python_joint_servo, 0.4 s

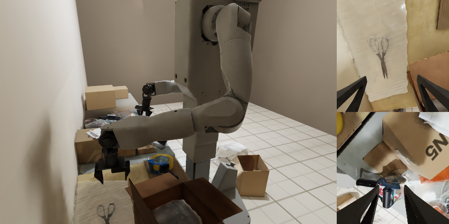R joints 35 -7 -12 120 60 -37 69, 274 -313 212, 24 6 -97, 68 -73 12, 45. L joints 24 38 -43 -79 -37 13 76, 548 251 192, -3 -10 -100, -98 17 1, 90. Torso joints -30. Base. Camera 594 982 745, -34 -87 -34, -93 37 0
right.servo_j([0.607, -0.119, -0.204, 2.098, 1.049, -0.644, 1.208])
right.gripper.move(0.045)
left.servo_j([0.415, 0.657, -0.748, -1.379, -0.643, 0.235, 1.321])
left.gripper.move(0.090)
torso.move(-0.030)
base.move(0.000, 0.000, 0.000)

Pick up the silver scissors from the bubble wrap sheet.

right.servo_j([0.569, -0.123, -0.199, 2.068, 0.977, -0.573, 1.253])
right.gripper.move(0.046)
left.servo_j([0.427, 0.653, -0.750, -1.357, -0.661, 0.249, 1.318])
left.gripper.move(0.043)
